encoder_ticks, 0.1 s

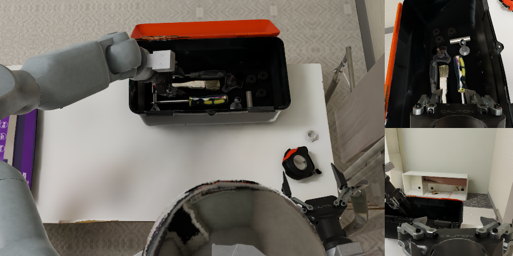R joints -124 75 36 133 10 7 -3, 296 -215 308, 95 14 -28, 15 -99 3, 101. L joints -21 -64 91 -67 -46 7 27, 577 46 128, 19 -45 -87, -97 3 -23, 44. Camera 24 27 1269, 35 0 -94, -1 -100 0
636,2905,2455,3563,2158,2130,2018,101,1808,1325,3089,1290,1527,2129,2350,44

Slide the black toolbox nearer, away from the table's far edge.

636,2905,2455,3563,2158,2130,2018,101,1776,1337,3124,1217,1576,2190,2308,36
